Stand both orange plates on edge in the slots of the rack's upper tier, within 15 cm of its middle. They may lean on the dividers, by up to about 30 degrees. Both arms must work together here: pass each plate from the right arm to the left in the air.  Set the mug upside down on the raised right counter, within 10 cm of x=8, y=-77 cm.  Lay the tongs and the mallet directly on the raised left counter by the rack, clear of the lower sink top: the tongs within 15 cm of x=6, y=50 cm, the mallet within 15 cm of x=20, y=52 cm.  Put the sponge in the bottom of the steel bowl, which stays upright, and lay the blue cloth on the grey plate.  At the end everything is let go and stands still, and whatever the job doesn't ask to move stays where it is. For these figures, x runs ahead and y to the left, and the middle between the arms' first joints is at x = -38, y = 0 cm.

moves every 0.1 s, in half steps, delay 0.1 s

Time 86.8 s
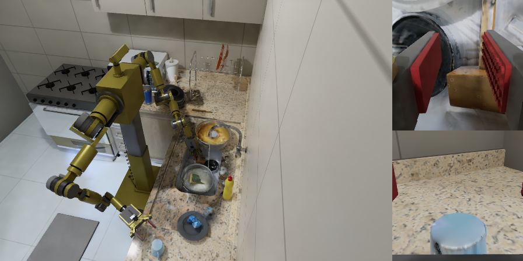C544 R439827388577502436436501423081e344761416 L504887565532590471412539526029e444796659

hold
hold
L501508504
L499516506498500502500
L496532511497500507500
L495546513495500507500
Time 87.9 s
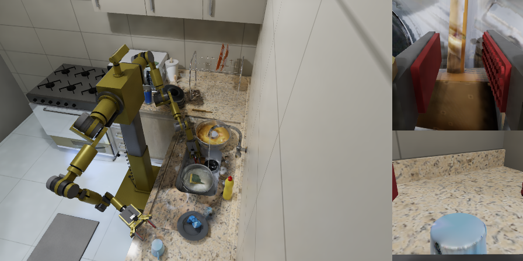C544 R439827388577502436436501423081e344761416 L503902569525592469409533524029e442797658

L505520493
L505516493
L505514495
L502506498
L500500500500500500500
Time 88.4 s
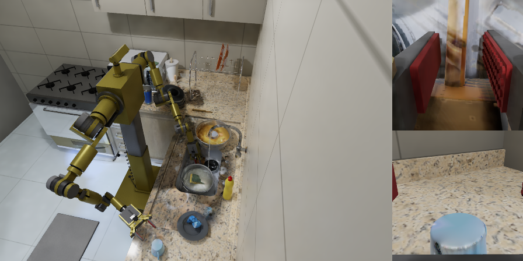C544 R439827388577502436436501423081e344761416 L503905567525591468409533524030e443793653

L500500500500500500500
L503500493
hold
hold
hold
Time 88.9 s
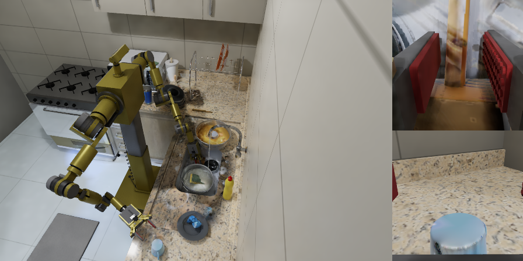C544 R439827388577502436436501423081e344761416 L504906568525591468409533524030e443793653

L500500500500500500470
L500500498500500500470
L500498498500500500481
L498498502500500500486
L498500500500500500486
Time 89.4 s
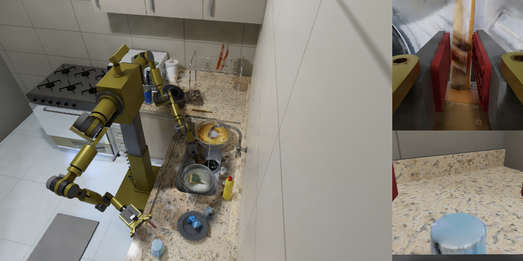C544 R439827388577502436436501423081e344761416 L504905566525591468409534524015e443793653

L500500500500500500486
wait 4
L500500500500500500514
L500500500500500500505
hold
hold
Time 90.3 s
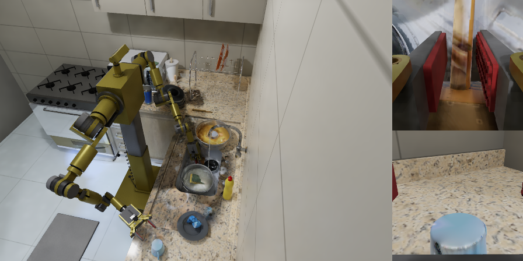C544 R439827388577502436436501423081e344761416 L504905566525591468409534524021e443793653

hold
hold
L500502500
hold
hold
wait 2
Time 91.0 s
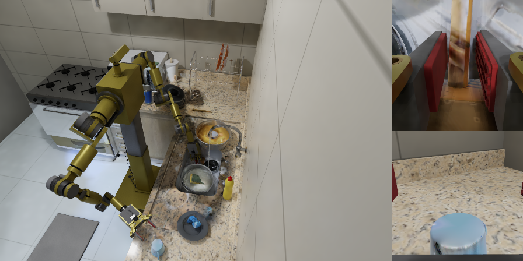C544 R439827388577502436436501423081e344761416 L504905567525591468409534524020e443793653

hold
L498500500500500500480
L500502500500500500480
L500502500500500500486
L500500500500500500486
L502500500500500500486
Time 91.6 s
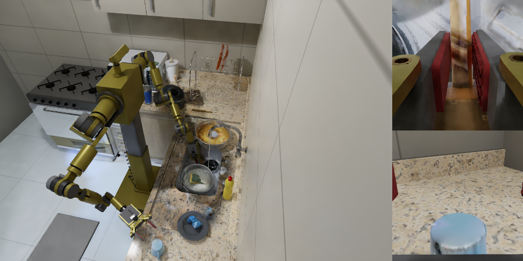C544 R439827388577502436436501423081e344761416 L504905566525591468409534524015e443793653

hold
hold
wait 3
L494494501502506500490
L490488500506512501490
L482474500510520500490
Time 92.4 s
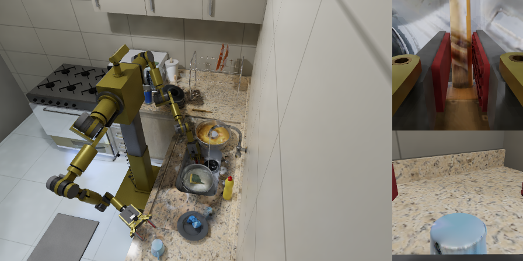C544 R439827388577502436436501423081e344761416 L503904567524592468410533527015e443793653

L474460501515526501490
L472450504513530503490
L472440504511534506490
L473428508510536508490
L474412503506536509490
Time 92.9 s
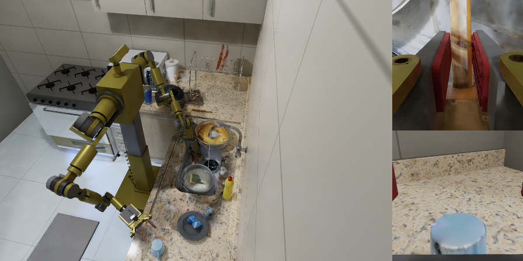C544 R439827388577502436436501423081e344761416 L494892568512596475421525556015e447791655

L483398497500526508490
L488386490495518507490
L493380487494504501490
L499378486493490497490
L501378485493474493490
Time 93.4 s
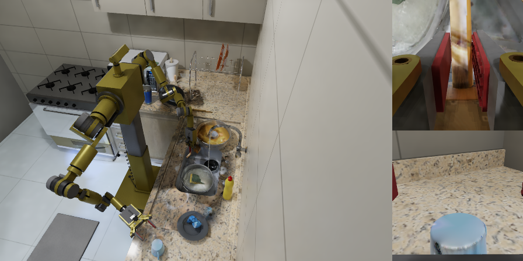C544 R439827388577502436436501423081e344761416 L489862567503596473430521568015e454786658

L505378487490460492490
L507378494488456492490
L510378498488456492490
L526398529491454496490e522480506
L542418563493452497490e532480526
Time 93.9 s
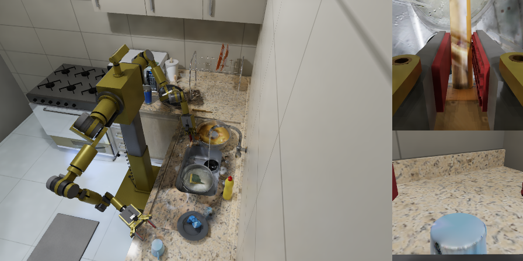C544 R439827388577502436436501423081e344761416 L492830567520593469410530532015e454786658

L557456590498462498490
L559488600500470502490
L561502608502470502490
L561504608502472502490e525500570
L561506610502472502490e525494572
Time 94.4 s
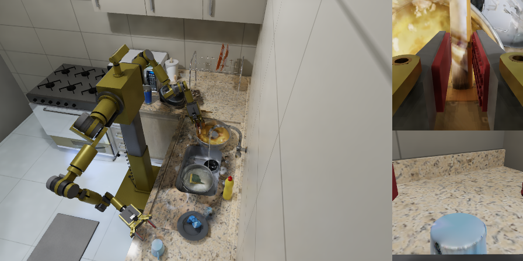C544 R439827388577502436436501423081e344761416 L507822592529593477405530500015e460785669

L563502609502472500490
L561504608502470502490
L561504608502470502490
L561504608500472500490
L561504608500472498490e507494564
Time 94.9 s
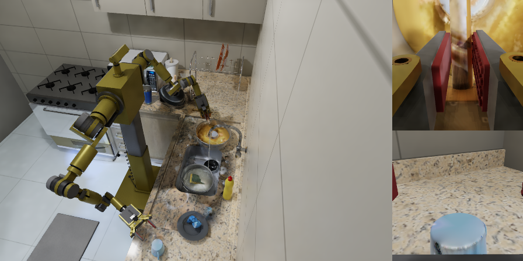C544 R439827388577502436436501423081e344761416 L524824622533594487408529474015e463785685

L561504610502470498490e509490562
L560504610502472498490
L561504610500472498490
L560504612502470498490
L560506610502470498490
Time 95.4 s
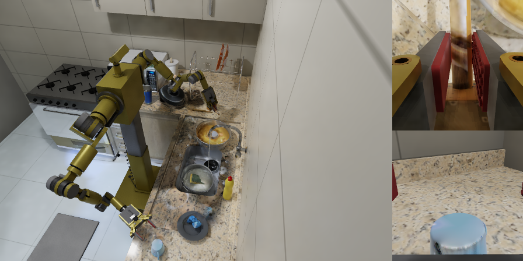C544 R439827388577502436436501423081e344761416 L540825652536593498419530450015e464783700

L558508604499472496490
L556520601499474496490
L553530597502476498490
L546548582502478498490
L541564569500482498490
